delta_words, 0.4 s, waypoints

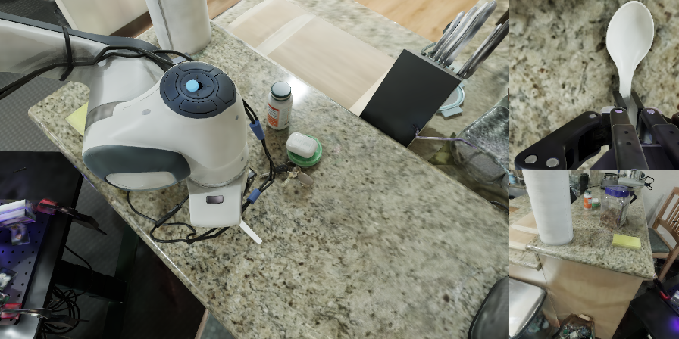R -57 581 210, -1 100 1, 70 0 71, 9. Camera 596, -1 89 45, 100 1 0

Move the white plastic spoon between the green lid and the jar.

R right 21 up 88 away 33 ccw 22 close 9
